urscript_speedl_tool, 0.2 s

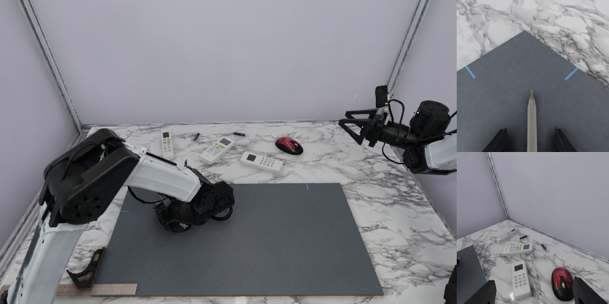R 314 445 651, -82 -1 57, 56 19 81, 68. L -188 632 508, -61 57 55, 67 1 74, 40. Camera 656, -1 65 76, 100 1 0

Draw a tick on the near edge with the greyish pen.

speedl(in_tool([0.000, 0.000, 0.000, 0.00, 0.00, 0.00]), a=5) # right
rq_move(72) # right
speedl(in_tool([0.003, 0.001, -0.002, 0.00, 0.00, 0.00]), a=5) # left
rq_move(148) # left
